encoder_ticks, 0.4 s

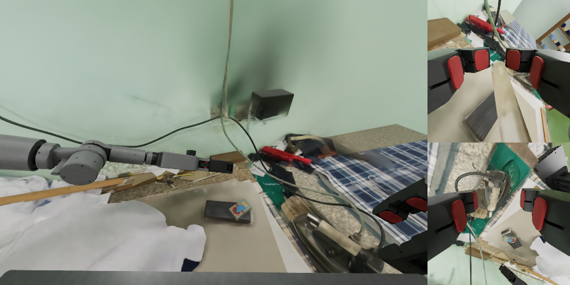R joints 80 38 -22 -105 -31 -110 6, 291 -421 216, 8 12 -99, -79 61 1, 106. L joints -24 56 32 -114 -106 1 -35, 565 -58 164, 28 -87 -41, -69 -48 54, 3. Torso joints 502. Base. Camera 131 -1 598, 82 1 -58, 1 -100 0
2964,2480,1796,852,1693,796,2120,106,1780,2681,2409,748,846,2057,1653,3,502,0,0,2048

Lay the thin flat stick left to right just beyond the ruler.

2964,2481,1797,853,1693,795,2120,106,1780,2680,2407,748,847,2059,1651,0,502,-19,-6,2066
